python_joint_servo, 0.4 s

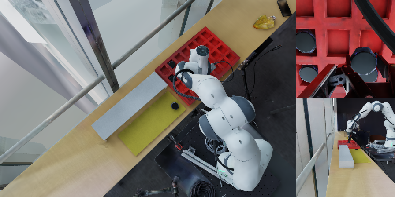R joints 14 37 -38 -113 36 141 -48, 567 -237 85, 1 -2 -100, -4 100 -2, 48. Camera 341 362 1466, 20 -19 -96, -67 -74 1
arm.servo_j([0.253, 0.653, -0.661, -1.966, 0.621, 2.455, -0.830])
arm.gripper.move(0.048)

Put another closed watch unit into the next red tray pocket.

arm.servo_j([0.075, 0.790, -0.632, -1.711, 0.624, 2.316, -0.898])
arm.gripper.move(0.008)
